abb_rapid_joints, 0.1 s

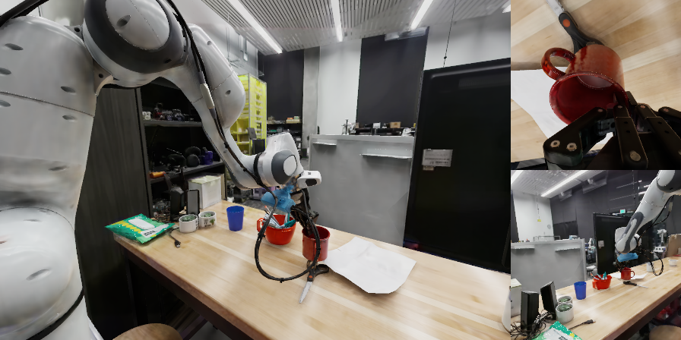R joints -14 13 -4 -125 -19 155 26, 595 -204 110, 22 -24 -95, 48 87 -11, 8. Camera -35 -407 447, 82 54 -19, 55 -84 -1
MoveAbsJ [-13.8,13.1,-3.9,-125.0,-18.9,155.0,26.2], vmax, fine, tool0;
g_MoveTo 8.2;

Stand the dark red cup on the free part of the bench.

MoveAbsJ [-10.6,6.4,-4.6,-133.4,-24.5,155.4,34.4], vmax, fine, tool0;
g_MoveTo 0.5;
